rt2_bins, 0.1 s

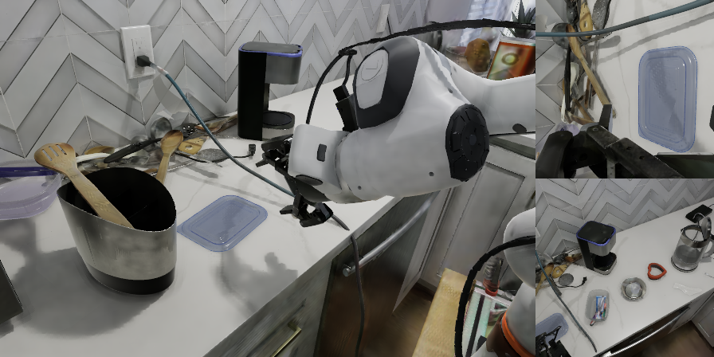R 442 80 120, 78 -23 -59, -60 -1 -80, 87. Camera 158 514 455, 48 -71 -52, -81 -58 5

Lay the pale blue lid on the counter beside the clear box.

0 128 128 128 128 128 128 0
